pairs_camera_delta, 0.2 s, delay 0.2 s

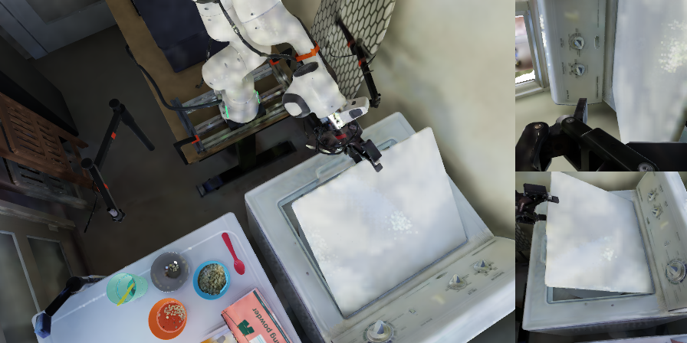R 325 -11 964, 59 74 32, -28 -18 94, 88. Camera 1158, 0 -30 -95

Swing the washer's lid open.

position x=+49 y=+52 z=-150 rotation rx=-4.1 ry=+3.1 rz=+1.2 grip=-1
